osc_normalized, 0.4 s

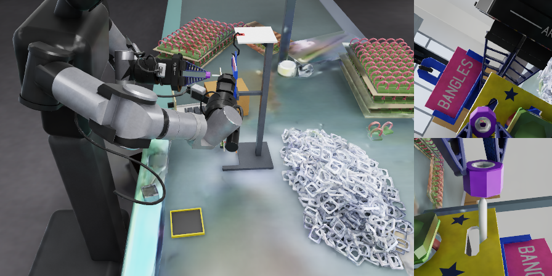R 473 20 362, 9 100 -1, 11 0 99, 5. L 394 24 370, 96 -28 6, -9 -50 -86, 19. Camera 384 -1032 962, 1 78 -63, 100 -2 -1

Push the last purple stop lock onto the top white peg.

[0.000, 0.000, 0.000, 0.000, 0.000, 0.000, 1.00, 0.076, 0.006, -0.013, -0.001, 0.013, 0.011, 0.90]
